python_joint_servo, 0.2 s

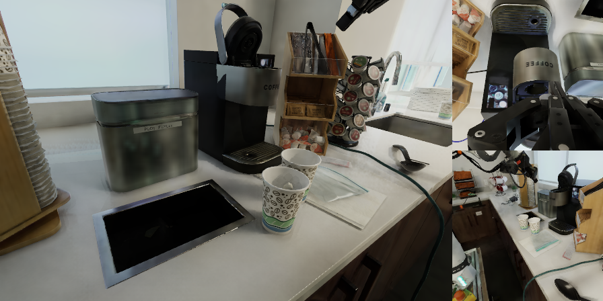R joints 7 -34 -4 -140 5 145 -11, 522 31 386, 61 12 -79, -16 99 2, 0. Camera 257 490 321, 73 -54 -41, -57 -82 5
arm.servo_j([0.114, -0.599, -0.066, -2.436, 0.095, 2.523, -0.190])
arm.gripper.move(0.000)

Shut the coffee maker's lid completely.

arm.servo_j([0.117, -0.503, -0.053, -2.349, 0.101, 2.593, -0.169])
